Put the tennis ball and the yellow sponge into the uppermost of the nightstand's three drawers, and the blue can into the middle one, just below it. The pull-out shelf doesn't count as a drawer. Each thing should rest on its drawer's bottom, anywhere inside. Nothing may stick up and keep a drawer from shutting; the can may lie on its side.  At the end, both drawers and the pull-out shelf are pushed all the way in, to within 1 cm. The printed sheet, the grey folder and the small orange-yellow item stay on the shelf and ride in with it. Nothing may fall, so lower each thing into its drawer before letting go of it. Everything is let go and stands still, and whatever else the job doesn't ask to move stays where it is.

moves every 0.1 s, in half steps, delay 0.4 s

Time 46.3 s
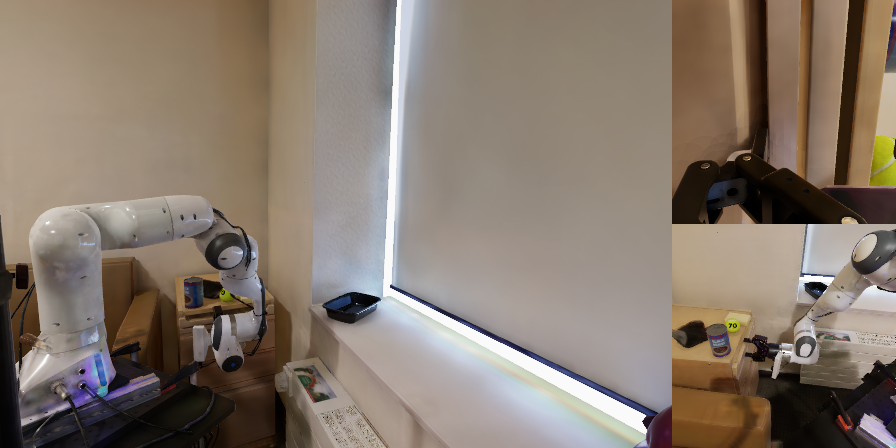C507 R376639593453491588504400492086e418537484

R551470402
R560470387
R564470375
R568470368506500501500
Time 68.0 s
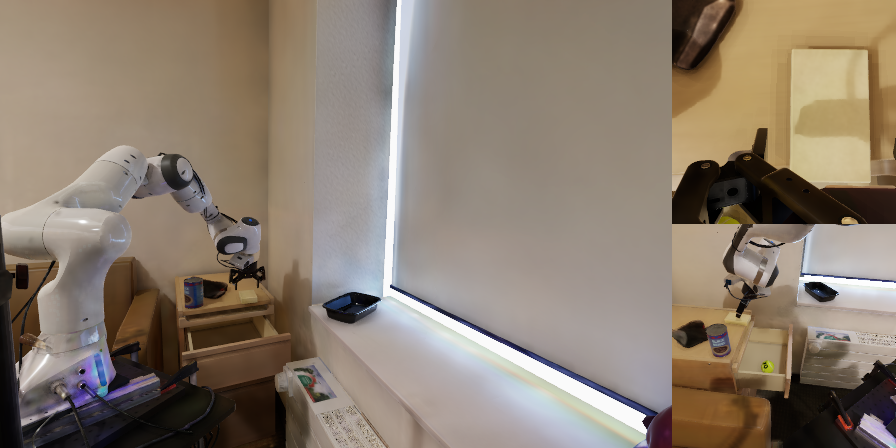C507 R405620617484590540593500537086e369498503

R507508520
R505504515
R505506512502502501460
R503508511502502501460
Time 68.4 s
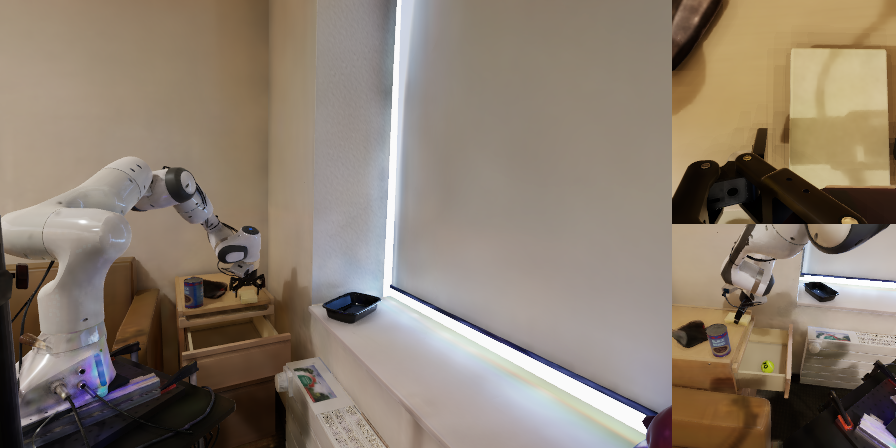C507 R404628620484590540593500537086e370507506

R502508508500502500460
R502508505500500500460
R501504503500500500460
R500504500500500500460
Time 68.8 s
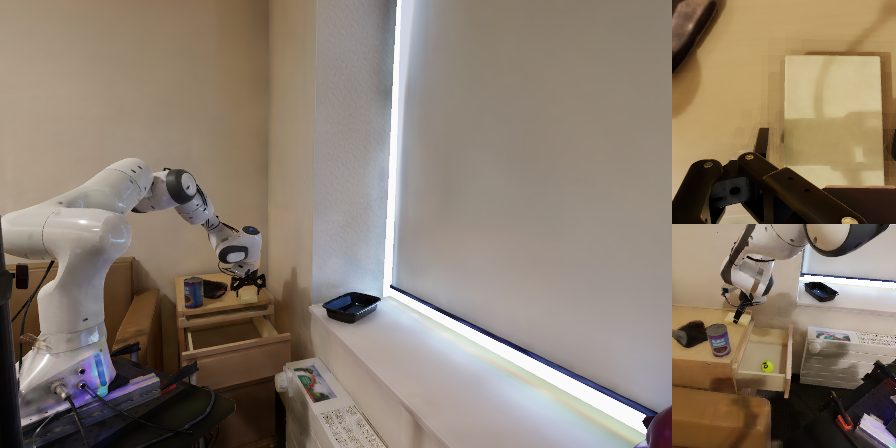C507 R404627622484590541593500536079e370508506

R500502500498500499460
R501502498498500499460
hold
hold
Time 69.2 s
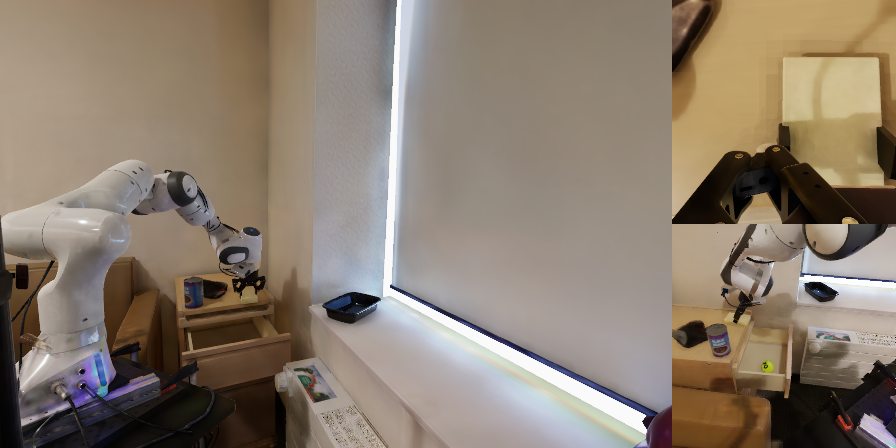C507 R405628623484590541593500536058e371509507

hold
R499482497500496500490
R499464497
R504444468500490500490
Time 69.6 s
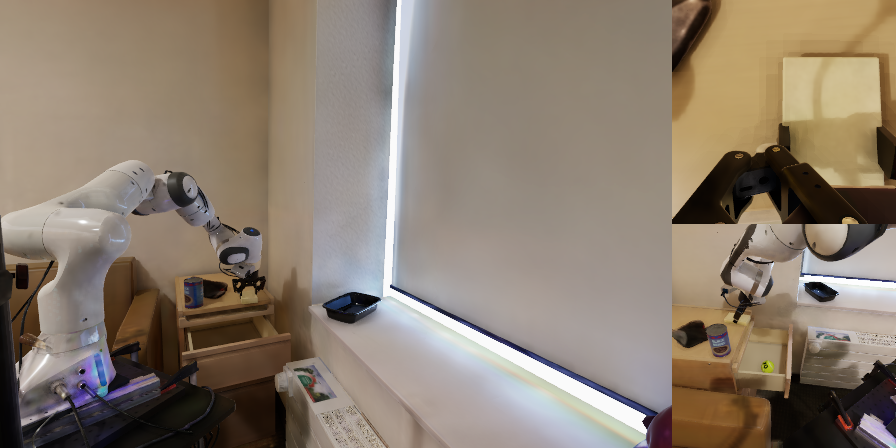C507 R405628623484590541593500535058e371510507

R510424439500486500490
R516432383499480502490
R520446332498476503490
R517464296500474504490
